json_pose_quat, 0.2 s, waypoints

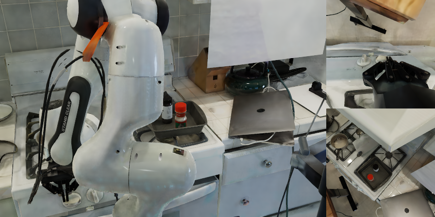R 284 259 -47, -2 4 -100, -32 95 4, 4. Camera -571 -57 748, 88 -1 -48, -1 -100 0
{"arm": {"position": [0.284, 0.259, -0.047], "rotation": [0.005, 0.160, -0.987, -0.019], "gripper": 0.004}}

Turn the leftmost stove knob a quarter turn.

{"arm": {"position": [0.294, 0.236, 0.013], "rotation": [0.002, 0.165, -0.986, -0.002], "gripper": 0.044}}
